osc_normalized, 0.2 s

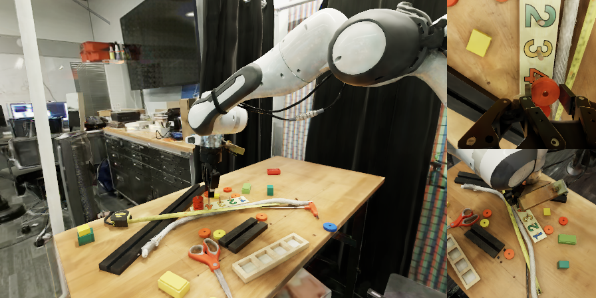R 710 18 70, 2 8 -100, -92 39 1, 36. Camera 130 478 406, 71 -66 -24, -69 -73 -4

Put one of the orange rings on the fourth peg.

[0.002, 0.000, -0.014, 0.000, 0.000, 0.000, 0.61]
